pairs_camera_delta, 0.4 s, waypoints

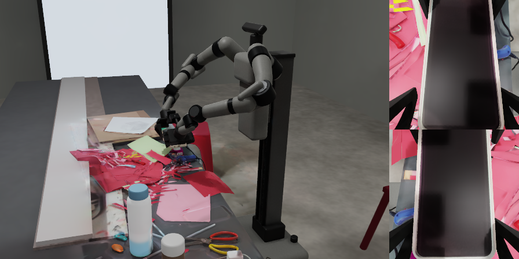R -117 36 1956, 21 93 -31, -95 11 -30, 81. L -85 67 1855, -21 52 83, 94 -13 32, 88. Camera 841, 0 -94 -34

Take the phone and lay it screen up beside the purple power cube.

R: position x=-1 y=-2 z=-1 rotation rx=-0.2 ry=-0.1 rz=+0.2 grip=-41 | L: position x=+4 y=-16 z=-13 rotation rx=+0.1 ry=+0.1 rz=-0.2 grip=+2
